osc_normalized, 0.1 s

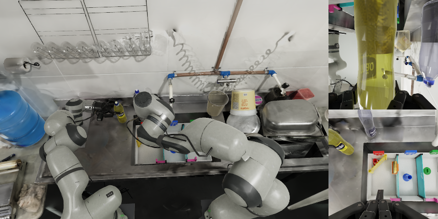R 444 79 314, 31 0 -95, 0 -100 0, 0. L 630 272 172, -17 -99 2, 99 -17 0, 59. Camera -122 16 1250, 56 -3 -83, -5 -100 0

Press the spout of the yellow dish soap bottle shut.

[0.000, 0.000, 0.000, 0.000, 0.000, 0.000, 0.99, 0.000, -0.002, -0.033, 0.000, 0.000, 0.000, 0.57]
